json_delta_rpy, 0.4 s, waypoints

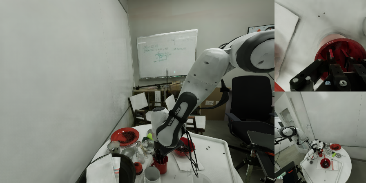R 616 65 59, -1 0 -100, 46 89 0, 16. Camera 394 566 632, 56 -79 -24, -82 -56 -8

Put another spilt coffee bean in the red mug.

{"arm": {"position": {"x": -13.7, "y": -20.2, "z": 61.2}, "rotation": {"roll": 0.0, "pitch": -0.1, "yaw": 0.0}, "grip": 0.29}}
